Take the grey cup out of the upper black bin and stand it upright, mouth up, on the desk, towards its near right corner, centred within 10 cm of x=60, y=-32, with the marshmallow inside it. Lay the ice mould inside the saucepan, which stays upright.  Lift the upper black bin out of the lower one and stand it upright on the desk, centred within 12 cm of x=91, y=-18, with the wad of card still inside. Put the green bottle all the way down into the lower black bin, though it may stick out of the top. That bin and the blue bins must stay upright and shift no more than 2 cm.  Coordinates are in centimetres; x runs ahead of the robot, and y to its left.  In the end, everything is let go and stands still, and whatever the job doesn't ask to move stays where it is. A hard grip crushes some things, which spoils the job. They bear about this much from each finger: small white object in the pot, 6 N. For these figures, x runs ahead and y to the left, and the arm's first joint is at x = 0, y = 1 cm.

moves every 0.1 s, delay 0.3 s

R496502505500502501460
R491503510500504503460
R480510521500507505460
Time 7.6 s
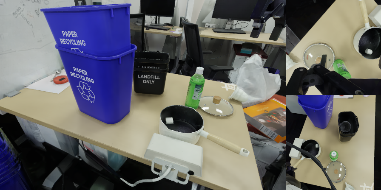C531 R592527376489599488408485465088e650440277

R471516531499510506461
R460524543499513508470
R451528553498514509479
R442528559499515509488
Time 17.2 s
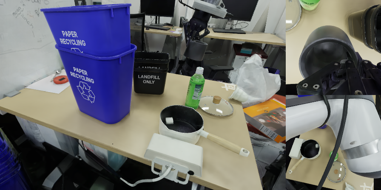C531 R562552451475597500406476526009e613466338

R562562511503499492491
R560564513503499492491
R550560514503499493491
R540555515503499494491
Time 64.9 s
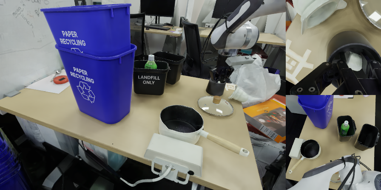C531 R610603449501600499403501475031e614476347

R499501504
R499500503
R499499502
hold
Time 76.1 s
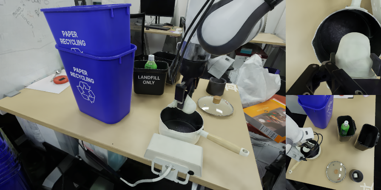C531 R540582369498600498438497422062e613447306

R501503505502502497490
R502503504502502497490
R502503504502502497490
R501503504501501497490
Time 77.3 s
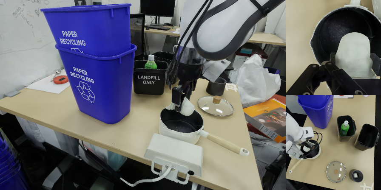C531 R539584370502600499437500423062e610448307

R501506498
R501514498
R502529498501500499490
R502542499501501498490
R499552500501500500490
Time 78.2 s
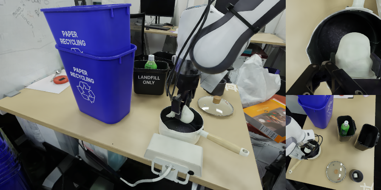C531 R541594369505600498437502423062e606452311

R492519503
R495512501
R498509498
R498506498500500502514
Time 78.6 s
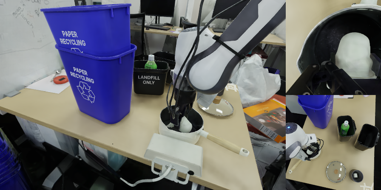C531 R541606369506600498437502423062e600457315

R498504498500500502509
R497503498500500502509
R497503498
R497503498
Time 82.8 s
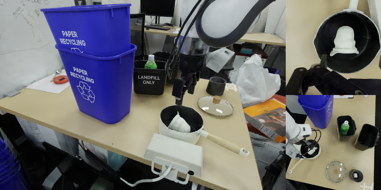C531 R540577369504600499437501422089e614446305

hold
hold
hold
hold
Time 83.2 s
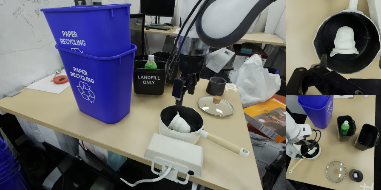C531 R540577368504600499437501423089e614446305

R499500501
R498499501
R498499501
R499499501
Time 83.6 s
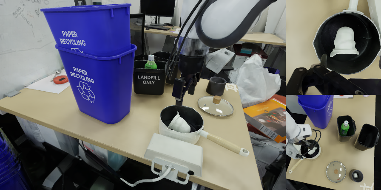C531 R541578368504600498437501423089e614446305

R499499502
R499499502
R499499502
R498499501
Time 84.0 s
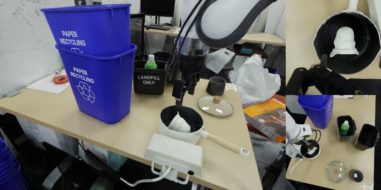C531 R541578368504600498437501423089e614446305

R499500501
hold
hold
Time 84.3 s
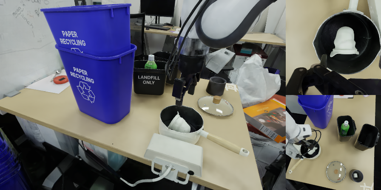C531 R541578368504600499437501423089e614446305

done
